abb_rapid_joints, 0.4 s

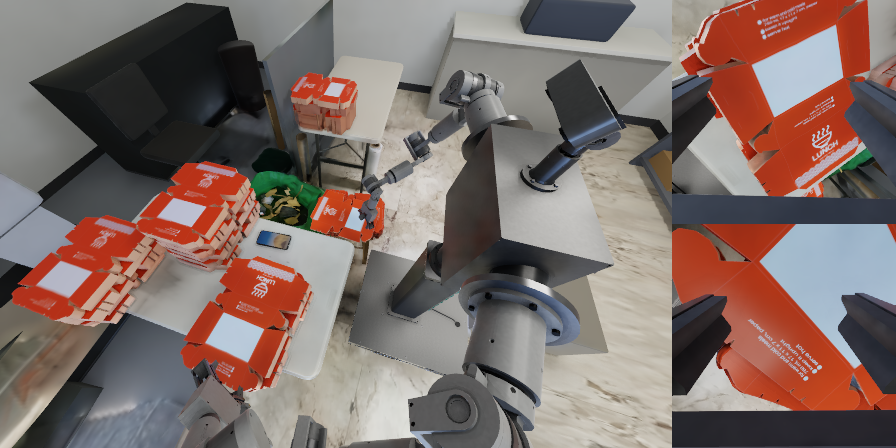R joints 108 -74 -124 -76 19 78 0, 287 -350 -122, 11 -12 -99, 70 -69 16, 64. L joints 48 60 -98 -114 -49 127 -102, 484 512 378, 38 -18 -91, 82 -39 42, 74. Camera 230 406 1051, 16 -50 -85, -96 -29 0
T_ROB_R: MoveAbsJ [108.1,-74.3,-123.9,-75.6,19.4,77.9,0.5], vmax, fine, tool0;
T_ROB_R: g_MoveTo 63.9;
T_ROB_L: MoveAbsJ [48.1,59.6,-98.3,-114.5,-48.9,127.2,-102.4], vmax, fine, tool0;
T_ROB_L: g_MoveTo 74.2;

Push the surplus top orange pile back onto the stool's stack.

T_ROB_R: MoveAbsJ [110.0,-78.2,-128.3,-74.9,18.4,77.5,-3.4], vmax, fine, tool0;
T_ROB_R: g_MoveTo 65.7;
